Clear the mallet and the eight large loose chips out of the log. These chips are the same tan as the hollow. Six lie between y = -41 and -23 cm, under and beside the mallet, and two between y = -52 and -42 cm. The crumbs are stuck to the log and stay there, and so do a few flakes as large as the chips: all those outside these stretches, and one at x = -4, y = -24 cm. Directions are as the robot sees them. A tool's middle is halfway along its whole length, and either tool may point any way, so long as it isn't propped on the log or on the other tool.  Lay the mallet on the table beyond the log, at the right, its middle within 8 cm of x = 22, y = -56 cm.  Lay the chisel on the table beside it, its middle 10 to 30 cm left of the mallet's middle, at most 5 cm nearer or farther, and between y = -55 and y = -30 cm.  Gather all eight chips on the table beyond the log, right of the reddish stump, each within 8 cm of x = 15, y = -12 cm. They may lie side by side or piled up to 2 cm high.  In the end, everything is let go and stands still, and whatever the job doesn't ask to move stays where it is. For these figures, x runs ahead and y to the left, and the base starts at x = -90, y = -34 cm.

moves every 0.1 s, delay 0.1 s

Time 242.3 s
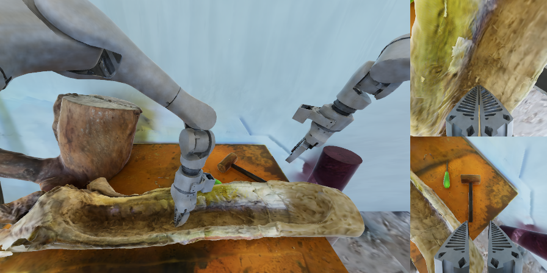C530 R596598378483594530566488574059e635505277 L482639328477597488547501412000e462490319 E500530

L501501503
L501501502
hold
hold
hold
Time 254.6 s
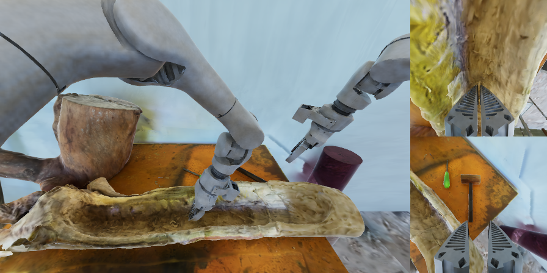C530 R596598378483594530566488574059e635505277 L494639335462593499508503400005e490494311 E500530

L500496500
L500495500
L499494499
L498493499
L498493499
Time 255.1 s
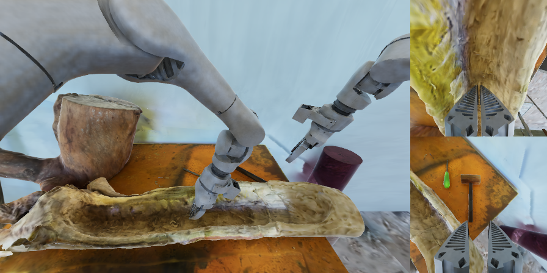C530 R596598378483594530566488574059e635505277 L494637335463593500508503400005e489492311 E500530

L498495499
L498498499
L498499499
L498499499
L498499499
L498499499
hold
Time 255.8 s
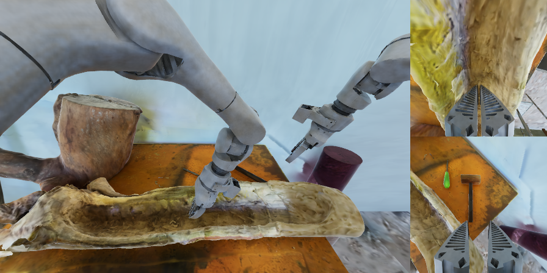C530 R596598378483594530566488574059e635505277 L494636335463593500508503400005e489491310 E500530

hold
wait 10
L499494500
L498487500500500498500
L494471502500500496500
L493458503501500495500
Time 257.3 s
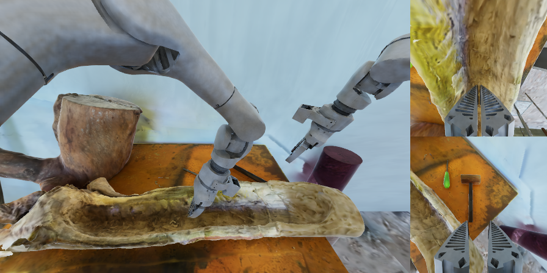C530 R596598378483594530566488574059e635505277 L493632334464593499508502400005e486487309 E500530

L488451512502500493500e464454484
L482449517501500492500e456454481
L480466526501500492500
L479485530501500492500
L478495529500500492500
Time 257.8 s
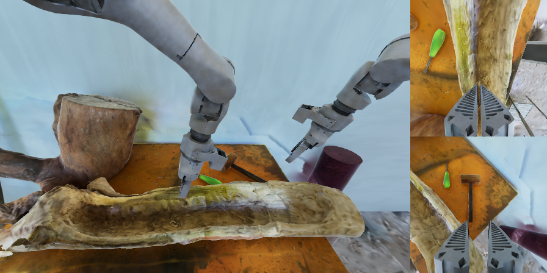C530 R596598378483594530566488574059e635505277 L485612341474596500508502400005e468471304 E500530

L488497518500499495500e480496499
L489499518500500495500e483498500
L485500525501501494500
L480499531501500494500
L488500519500500496500
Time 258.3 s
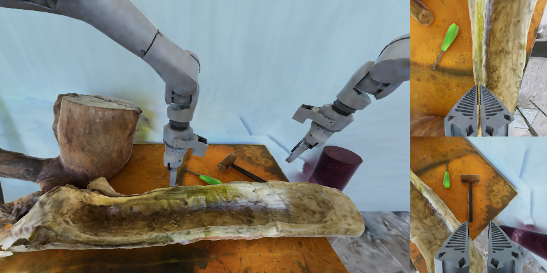C530 R596598378483594530566488574059e635505277 L475611352482598500508501400005e455470305 E500530

L488501521500500495500
L483503526500501494500
L480504531501500493500
L489503520500500495500e480509505
L490509519500500496500e484513509
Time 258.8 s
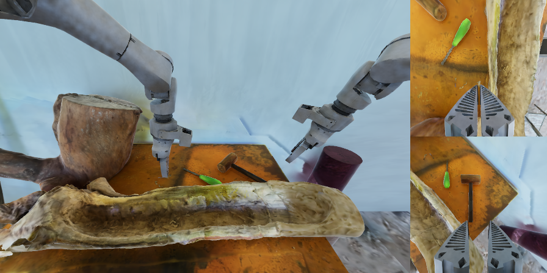C530 R596598378483594530566488574059e635505277 L466612364491600500508501400005e446473307 E500530

L486517523500500497500
L482521526500500497500
L489514517
L490517516500501497500
L488522520500501497500
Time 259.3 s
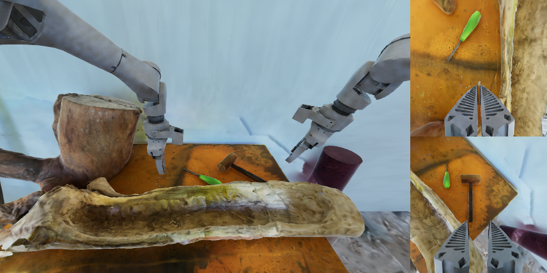C530 R596598378483594530566488574059e635505277 L460618373495600501508501400005e441479312 E500530

L484527523500500497500
L490519515
L491522512499501498500
L491526515
L489528515500500498500
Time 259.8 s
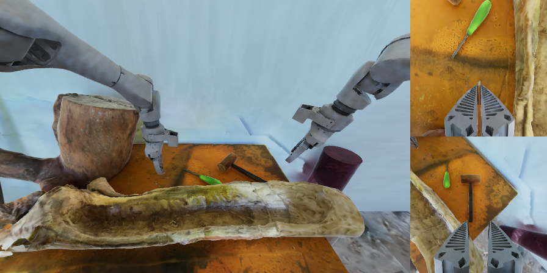C530 R596598378483594530566488574059e635505277 L454628382499600501508501400005e440489317 E500530

L493519509e493519508
L496517504e494516506
L497519500
L496519500
L497515502
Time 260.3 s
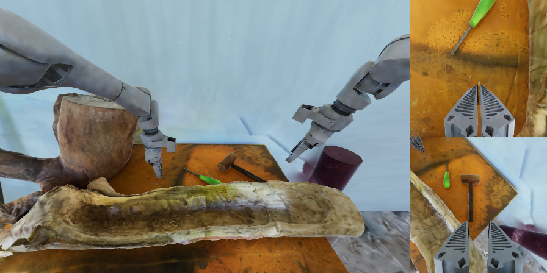C530 R596598378483594530566488574059e635505277 L452637385500600500508500400005e438497320 E500530

L499512502
L500509502
L500507502
L500507502
L501507502
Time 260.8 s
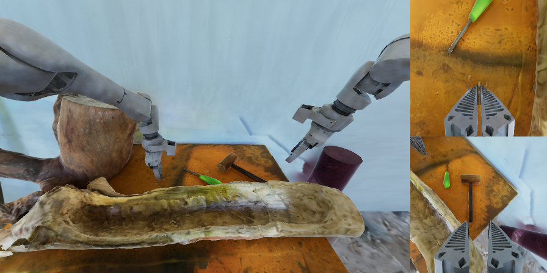C530 R596598378483594530566488574059e635505277 L451641385500600500508500400005e439500321 E500530

L501507502
L500507502
L500505502
L500503502500501500518
L501501502500501500518
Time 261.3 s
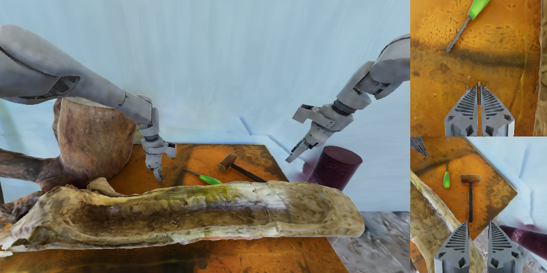C530 R596598378483594530566488574059e635505277 L451644385500600500508500400012e439502322 E500530

L501501501500501500511
hold
hold
hold
hold
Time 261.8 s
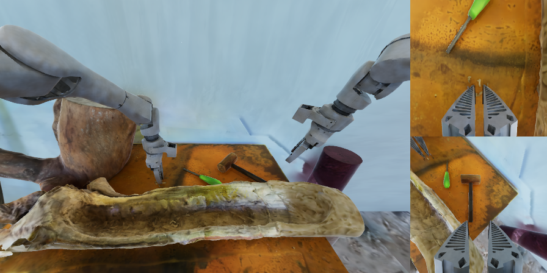C530 R596598378483594530566488574059e635505277 L452644385500600500508500400022e439501322 E500530

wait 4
L500494499501501500500
L499487498502501501500
L499470495503503502500
L499457492505504504500
L504448487507504505500
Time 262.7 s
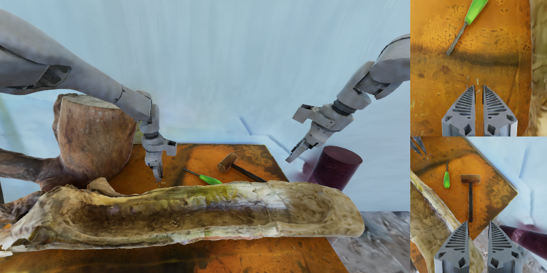C530 R596598378483594530566488574059e635505277 L452637383498600503504503400022e437495319 E500530

L507445481507504505500
L511446475506504504495e486457467
L512448472506505504495e486462466
L514453469507505505495
L517456467508505505495
